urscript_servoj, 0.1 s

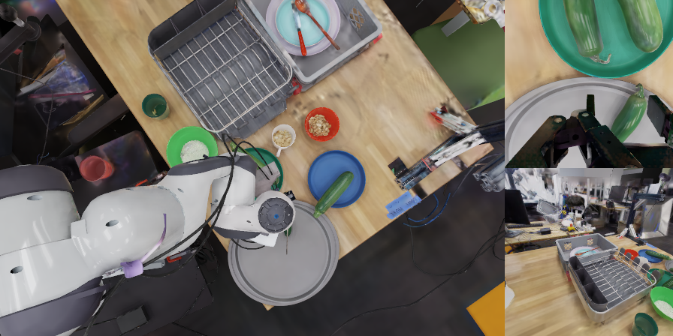R joints 17 16 -26 -143 21 157 61, 464 -88 110, 2 2 -100, 100 1 2, 56. Camera 438 -36 1140, 3 6 -100, 90 -43 0
servoj([0.2972, 0.2771, -0.4459, -2.4928, 0.3586, 2.7403, 1.0648])
rq_move(95)

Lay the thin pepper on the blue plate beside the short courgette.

servoj([0.2547, 0.3979, -0.4928, -2.3501, 0.4072, 2.6748, 1.2630])
rq_move(91)
